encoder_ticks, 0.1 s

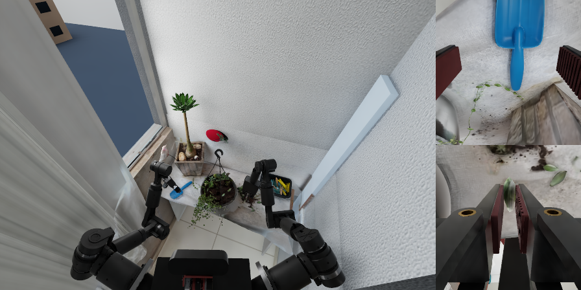R joints -55 90 112 -104 12 137 42, 448 -235 107, -3 7 -100, -47 -88 -5, 11. L joints 29 110 -106 -86 10 124 -156, 527 252 110, 19 -13 -97, 71 70 5, 83. Camera -128 -46 1254, 68 0 -73, 1 -100 1
1422,3074,3320,859,2188,3602,2526,11,2374,3295,836,1065,2165,3457,269,83

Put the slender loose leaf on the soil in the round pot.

1480,3103,3346,878,2185,3611,2572,11,2374,3295,836,1065,2165,3457,269,86
